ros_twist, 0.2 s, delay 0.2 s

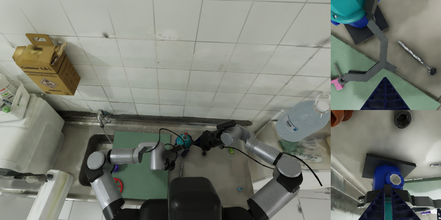R 408 -129 95, 12 48 -87, -97 24 0, 12. L 301 32 110, 14 -26 -96, -87 -50 0, 0. Camera 58 50 1170, 48 0 -88, -2 -100 -1

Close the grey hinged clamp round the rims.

right_twist: {linear: {x: 0.000, y: 0.000, z: 0.003}, angular: {x: 0.00, y: 0.00, z: 0.00}}
right_gripper: {position: 0.000}
left_twist: {linear: {x: 0.004, y: 0.004, z: -0.010}, angular: {x: 0.00, y: 0.00, z: 0.00}}
left_gripper: {position: 0.000}
